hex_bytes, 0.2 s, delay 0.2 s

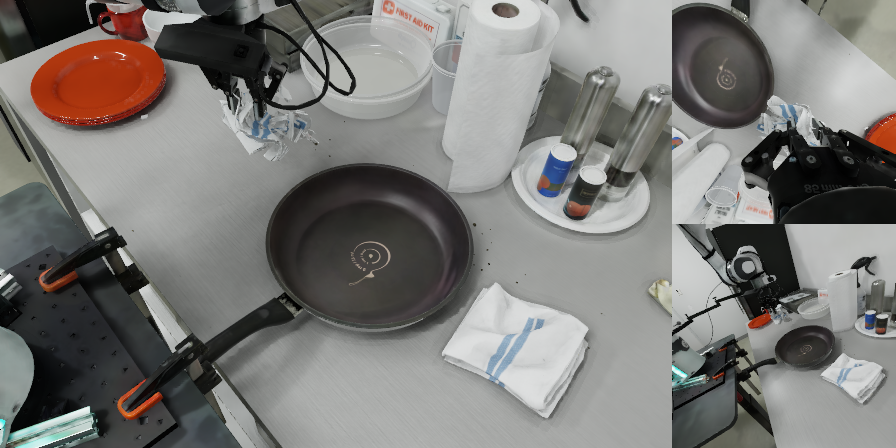R -130 559 676, 0 100 3, -95 -1 32, 33. Camera 750, 0 78 63, 100 0 0

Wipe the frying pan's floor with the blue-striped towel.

75694D80C8087F07FEFFE
